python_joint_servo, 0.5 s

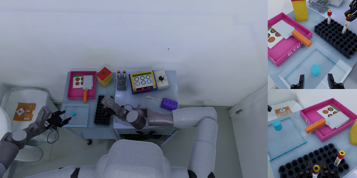R joints 71 22 -99 -110 84 23 -34, 367 172 102, 41 71 -57, 86 -50 0, 15. L joints -38 115 83 -112 -68 -19 -34, 314 384 101, 58 -57 -57, -70 -71 0, 47. Camera 30 -1 1134, 40 1 -92, 2 -100 0
right.servo_j([1.247, 0.380, -1.726, -1.917, 1.469, 0.394, -0.593])
right.gripper.move(0.015)
left.servo_j([-0.662, 2.013, 1.447, -1.949, -1.180, -0.337, -0.586])
left.gripper.move(0.047)

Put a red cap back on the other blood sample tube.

right.servo_j([1.226, 0.374, -1.748, -1.895, 1.442, 0.373, -0.581])
right.gripper.move(0.000)
left.gripper.move(0.048)
